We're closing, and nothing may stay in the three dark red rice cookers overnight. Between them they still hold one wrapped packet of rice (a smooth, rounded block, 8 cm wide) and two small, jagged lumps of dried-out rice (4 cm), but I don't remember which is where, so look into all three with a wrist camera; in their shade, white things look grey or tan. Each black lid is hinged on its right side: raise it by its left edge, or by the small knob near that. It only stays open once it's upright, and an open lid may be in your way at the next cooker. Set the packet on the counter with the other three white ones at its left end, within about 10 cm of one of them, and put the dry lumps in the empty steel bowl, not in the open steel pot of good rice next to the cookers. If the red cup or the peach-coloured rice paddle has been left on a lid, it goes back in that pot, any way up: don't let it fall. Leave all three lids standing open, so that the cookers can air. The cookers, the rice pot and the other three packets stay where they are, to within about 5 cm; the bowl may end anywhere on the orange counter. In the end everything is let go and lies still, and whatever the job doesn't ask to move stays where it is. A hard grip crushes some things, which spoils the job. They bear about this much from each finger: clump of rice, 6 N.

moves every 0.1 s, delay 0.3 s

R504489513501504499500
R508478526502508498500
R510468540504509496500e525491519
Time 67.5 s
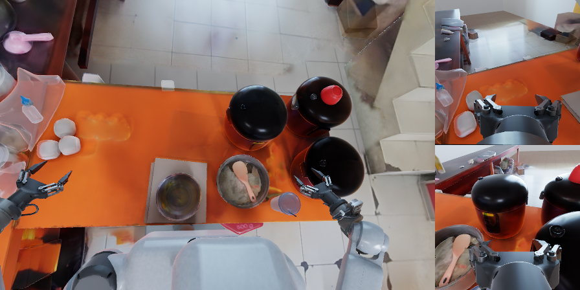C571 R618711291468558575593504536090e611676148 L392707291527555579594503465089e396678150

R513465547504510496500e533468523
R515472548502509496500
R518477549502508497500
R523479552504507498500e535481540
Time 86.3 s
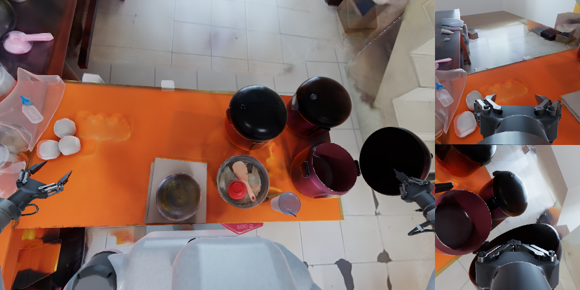C571 R684671287510564576544428554000e614618161 L392707291527555579594503465089e396678150

R457531539521506518500e514547494
R455529542520508519500
R455532542517510521500
R455531543513511522500
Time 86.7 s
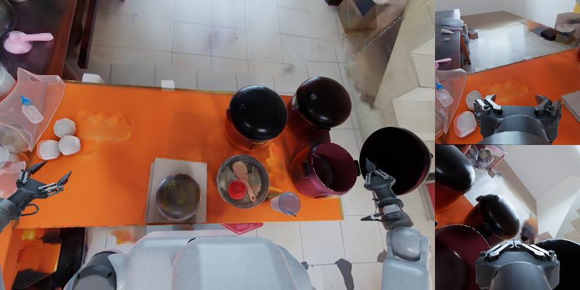C571 R669682300507539592562426526000e615634154 L392707291527555579594503465089e396678150

R456530542510512523500
R458527541507512523500
R459527541504512523500
R461523540503512523500
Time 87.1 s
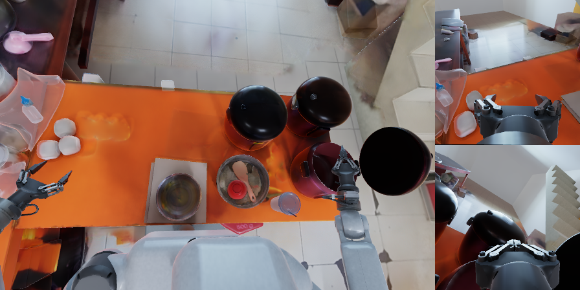C571 R654695317519517597585447493000e625650160 L392707291527555579594503465089e396678150

R461522540502512523500
R466525541502512522500
R467527543502510521500
R479530538501507514500
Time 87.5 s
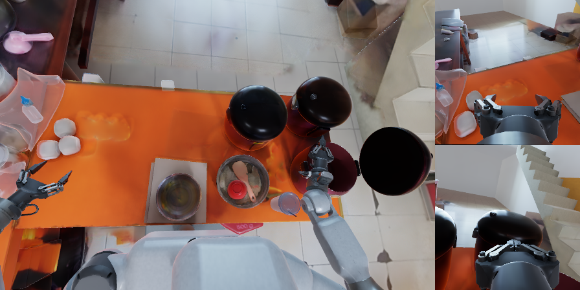C571 R643707331535521591593479469000e638660180 L392707291527555579594503465089e396678150

R490530533500504508500
R502532523499502504500
R508529517
R507520507
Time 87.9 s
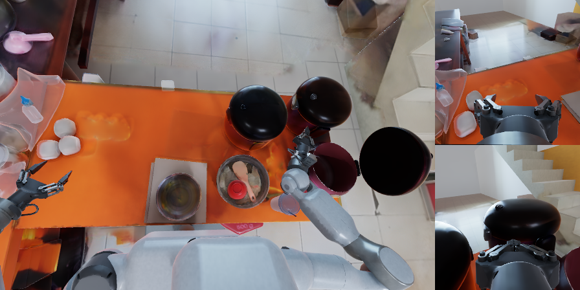C571 R634718345542529586589504455000e645662208 L392707291527555579594503465089e396678150

R502509502
hold
hold
R501502499
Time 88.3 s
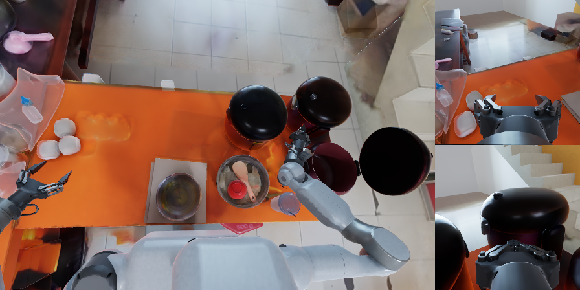C571 R636727351542531585589506454000e646660219 L392707291527555579594503465089e396678150

R501501499
R501501499
hold
hold
hold
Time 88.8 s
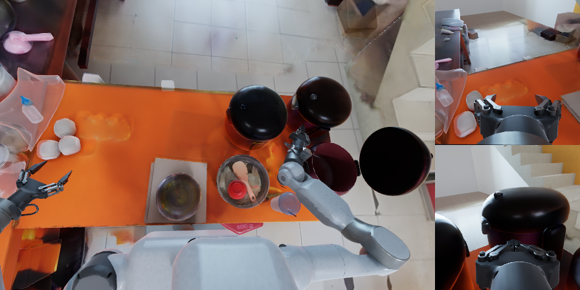C571 R636727351542531585589506454000e646660219 L392707291527555579594503465089e396678150

hold
R502500501
R503500502
R504499503
R502499503
R502499503
R502498505
R503498505
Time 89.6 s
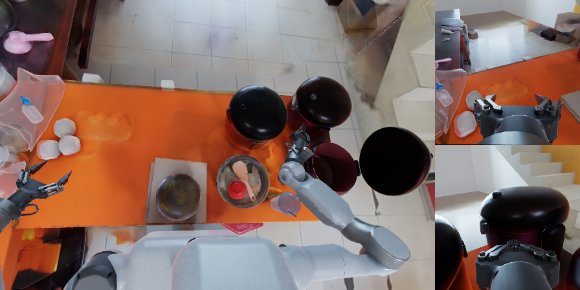C571 R637728352543531585588506454000e646660219 L392707291527555579594503465089e396678150

R501498504
R501498504
R501498505
R502498506
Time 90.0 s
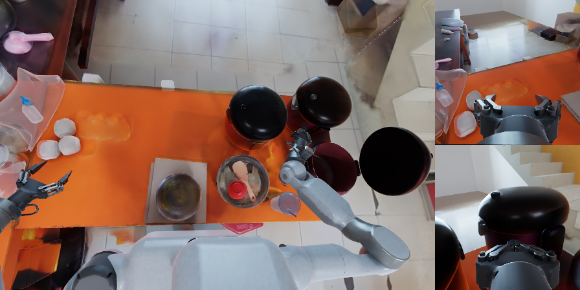C571 R639728353543531585588506453000e646660220 L392707291527555579594503465089e396678150

R501498504
R501497504
R502497505
R503497505
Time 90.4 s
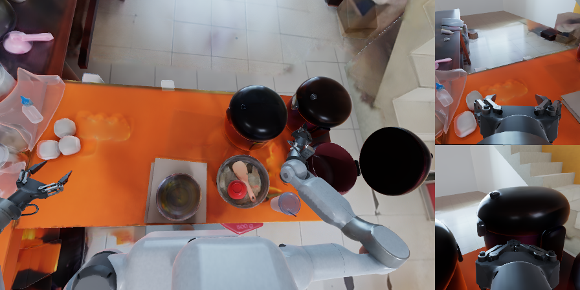C571 R640728354543531585588506453000e646660220 L392707291527555579594503465089e396678150

R501498504
R501498504
R502498505
R500500500
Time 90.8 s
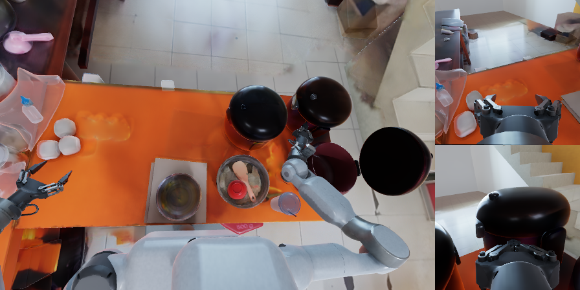C571 R641728355543531585588506453000e646660221 L392707291527555579594503465089e396678150

R500500500
hold
hold
R501491501
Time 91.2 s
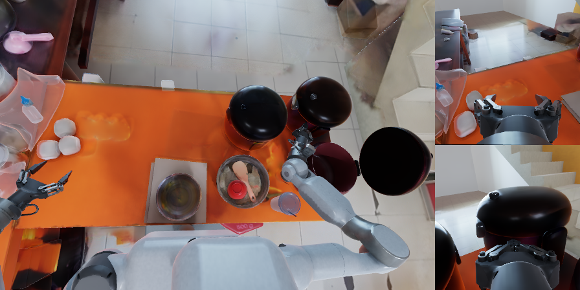C571 R640728355542531585588506454000e645660221 L392707291527555579594503465089e396678150

R501482501
R502469502
R504462503
R510456507
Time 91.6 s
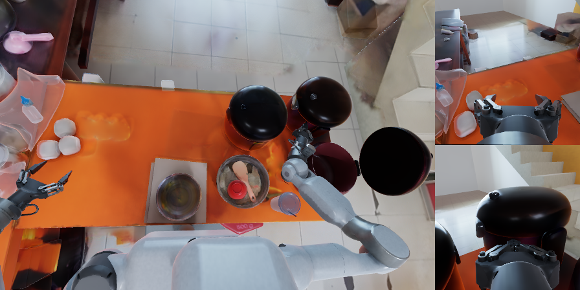C571 R641727355542532585589505454000e646660220 L392707291527555579594503465089e396678150

R515453510503501501500
R512467508503501500500
R508480505503501500500
R503493501
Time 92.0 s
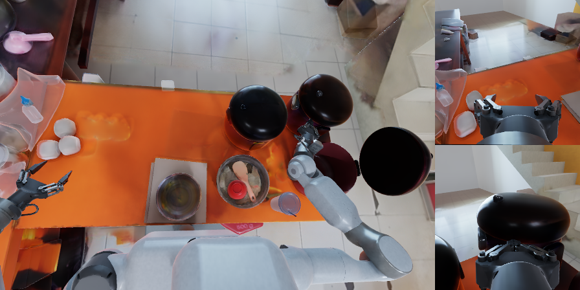C571 R642716356541534584589505455000e646661214 L392707291527555579594503465089e396678150

R503493501
R503494501
R503494501
R502495501
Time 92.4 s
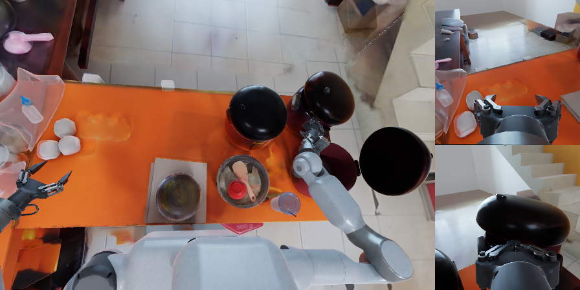C571 R643711357541533585589506454000e646662213 L392707291527555579594503465089e396678150

R502496501
R501498501
R501499500
hold
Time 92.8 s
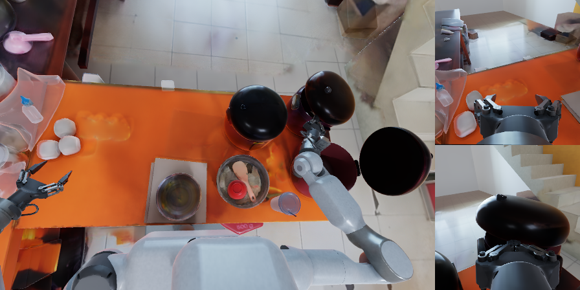C571 R644710357542533585589506454000e646662212 L392707291527555579594503465089e396678150

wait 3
R504490504497495494500
R507480508495491489500
R513468509494488486500
R515465508493486485500
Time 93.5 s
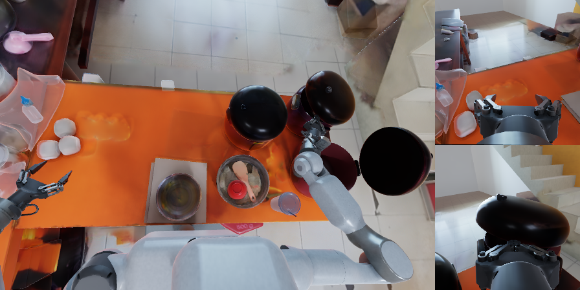C571 R644710357542532585589506454000e646662212 L392707291527555579594503465089e396678150

R521462503493487485500
R524464499493487484500
R526466498493487484500
R527469497492487485500
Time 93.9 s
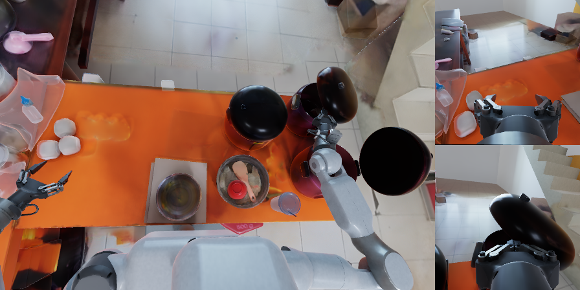C571 R647699361530535589595480476000e645663206 L392707291527555579594503465089e396678150

R527471498492487485500
R528474498492487484500
R529480498491487484500
R528482500491487484500
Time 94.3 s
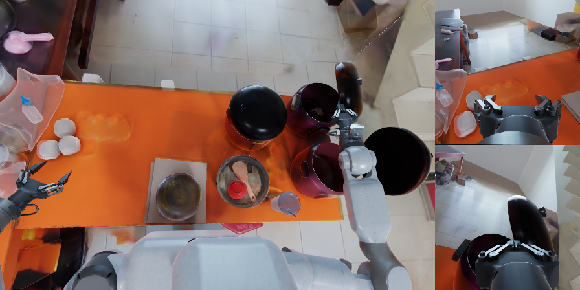C571 R655685361519539590590455500000e644665202 L392707291527555579594503465089e396678150

R528484501491486484500
R527486501491486485500
R527489501492487486500
R524490502492487486500
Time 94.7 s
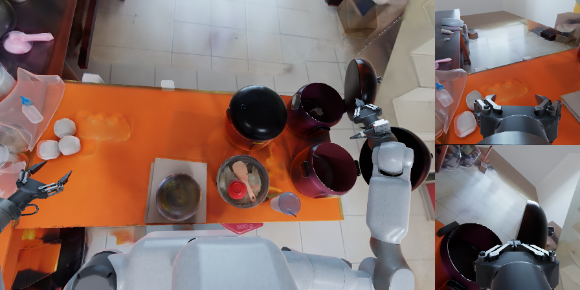C571 R667676360511546588573436524000e645663205 L392707291527555579594503465089e396678150

R521494502492489488500
R518494503494490490500
R516495504494490490500
R517496503494490490500
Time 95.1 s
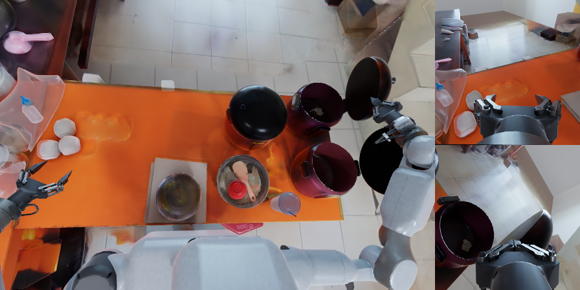C571 R678672359505554584550426545000e646662213 L392707291527555579594503465089e396678150

R514496504494491491500
R513496504495492492500
R504497505497495496500
R498499505
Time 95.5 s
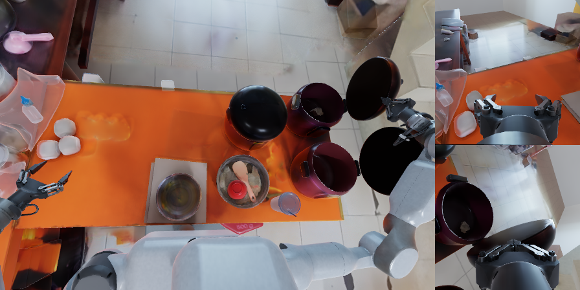C571 R686670359503560580532424556000e645660222 L392707291527555579594503465089e396678150

R495501504
R495502502
R495503502
R495503502
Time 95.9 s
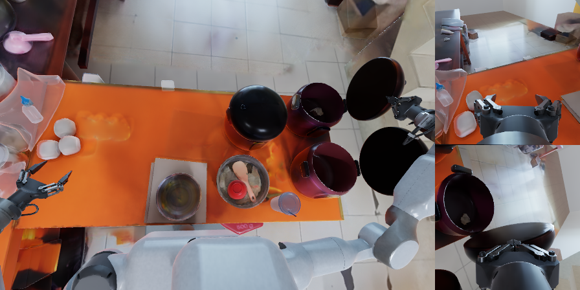C571 R690668359502563578523424561000e645658228 L392707291527555579594503465089e396678150

R497502502
R497502501
R498502501
hold
hold
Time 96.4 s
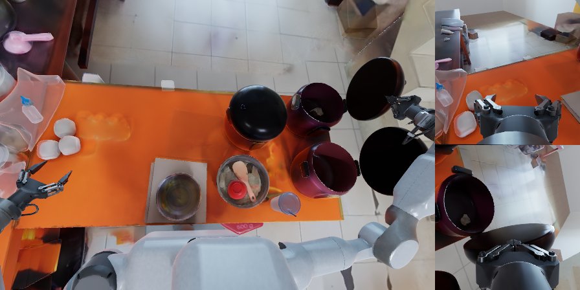C571 R689668360502563577522424561000e645658229 L392707291527555579594503465089e396678150

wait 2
R482506502499499498514
R463513503497498497508
R459529507489492490530
R467540511483488484525
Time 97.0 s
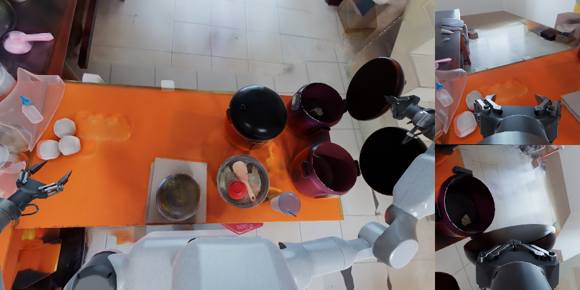C571 R688669360502564577522425562001e645658229 L392707291527555579594503465089e396678150

R472544517481486482540
R474544519480486482528
R478548519479488482529
R478551520479488482517
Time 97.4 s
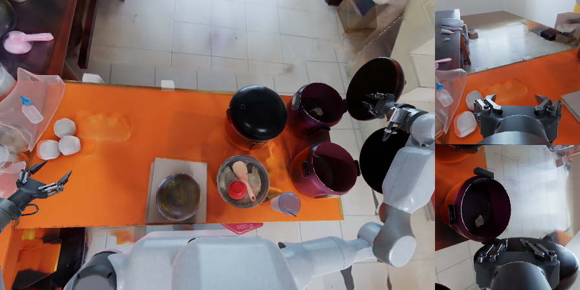C571 R677679361505573568507432573028e645658229 L392707291527555579594503465089e396678150

R480558520480489483510
R483562520481491483500
R491561516486494488500e483498536
R495557514491495492500e485500528
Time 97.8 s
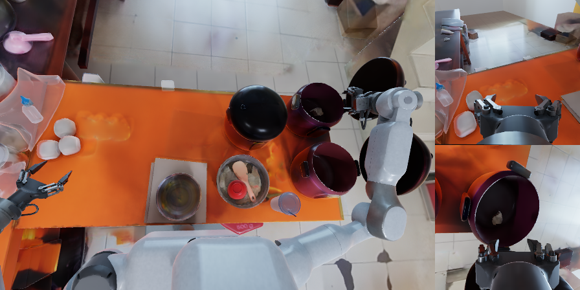C571 R668701368518588544474461589066e640656246 L392707291527555579594503465089e396678150

R510553507494499495500
R512553506497500498500
R513548504
R511542502
